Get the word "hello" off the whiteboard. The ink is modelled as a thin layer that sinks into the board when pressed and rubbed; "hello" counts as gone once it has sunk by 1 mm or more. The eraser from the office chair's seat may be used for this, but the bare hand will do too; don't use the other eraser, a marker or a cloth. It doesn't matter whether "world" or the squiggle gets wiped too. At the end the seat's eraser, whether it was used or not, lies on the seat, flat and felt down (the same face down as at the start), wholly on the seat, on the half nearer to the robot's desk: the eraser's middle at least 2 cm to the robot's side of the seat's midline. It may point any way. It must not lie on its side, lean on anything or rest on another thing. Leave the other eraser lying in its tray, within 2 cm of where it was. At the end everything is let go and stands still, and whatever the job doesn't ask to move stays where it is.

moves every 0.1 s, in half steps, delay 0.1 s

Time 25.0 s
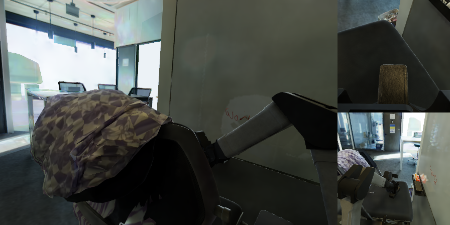C509 R528599401475568569590490543048

R509586463478508503490
R507572471485504503490
R504554478489502502490
R502540482492502503490
R503532483494502502490
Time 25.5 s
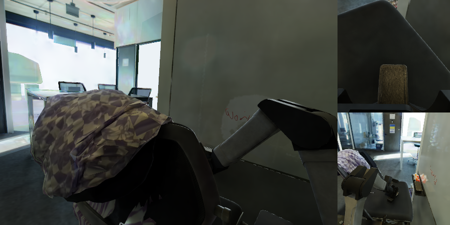C509 R528609398476573564592496540048

R503532483493502500490
R507534481490502499490
R508534480490502499490
R508532480492500498490
R507522486493500497490
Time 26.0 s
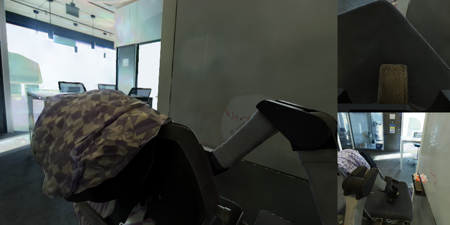C509 R528611397476573563592497539048

R501508494
R497498502
R497496502
R497496502
R497494502
R498496504
R499496503
R499496503
R499496503
R499496503
R499496503
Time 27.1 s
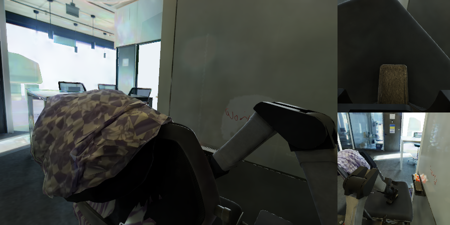C509 R529613395476575562592497539048

hold
hold
hold
hold
R502500499500500500527
R502500499500500500527
